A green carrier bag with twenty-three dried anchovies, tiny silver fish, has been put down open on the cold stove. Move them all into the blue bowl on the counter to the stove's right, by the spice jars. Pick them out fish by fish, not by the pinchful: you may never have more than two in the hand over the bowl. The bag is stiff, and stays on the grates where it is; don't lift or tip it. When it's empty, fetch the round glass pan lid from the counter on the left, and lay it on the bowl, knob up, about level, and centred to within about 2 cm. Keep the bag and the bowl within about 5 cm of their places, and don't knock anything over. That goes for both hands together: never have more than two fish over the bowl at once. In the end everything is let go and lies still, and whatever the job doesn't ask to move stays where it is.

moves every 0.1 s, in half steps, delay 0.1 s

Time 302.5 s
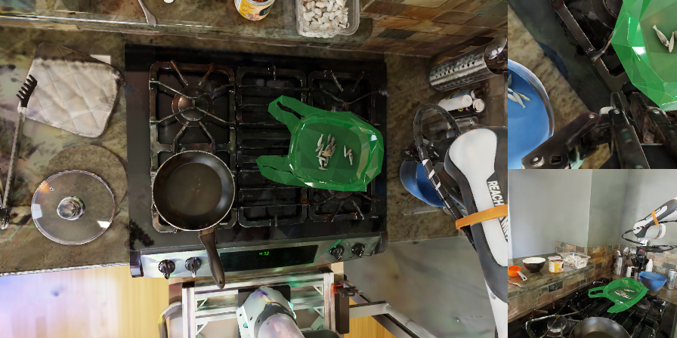C578 R631652258496600500416497554016e569547165

R419502523499494491500
R419502523499494491500
R420502525500494493500
R422504523500494493500
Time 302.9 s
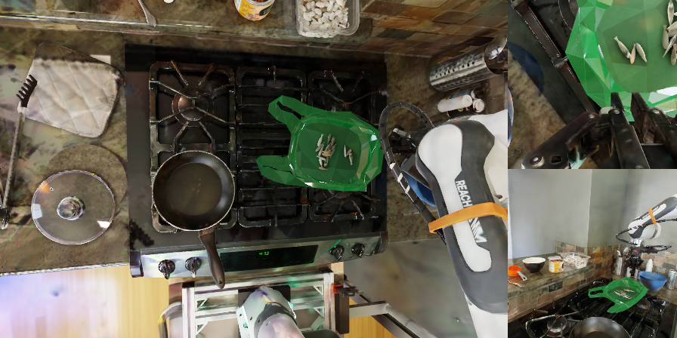C578 R617652263496600500413497550016e565546163

R422506523500494493500
R421508526499494491500
R421514526499494491500
R428518526499494491500
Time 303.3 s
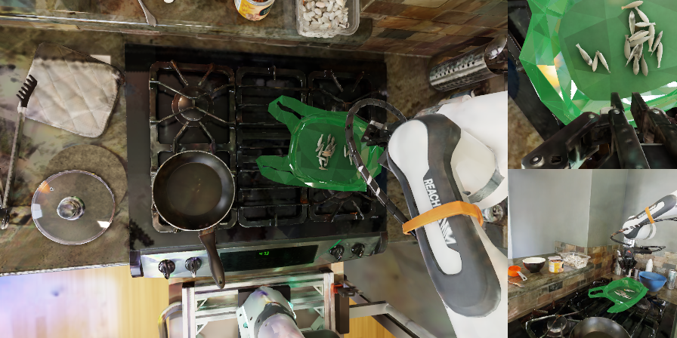C578 R603653267496600500411497545016e563545163

R452516518500496493500
R464520514500496493500
R474522515500498493500
R477522516500500493500
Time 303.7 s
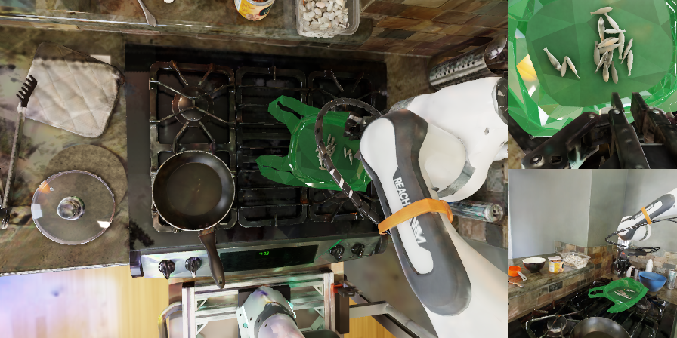C578 R592655270496600500409497541016e561545164

R480522516500500493500
R484522516500500493500
R488522515500500493500
R493522514500502493500
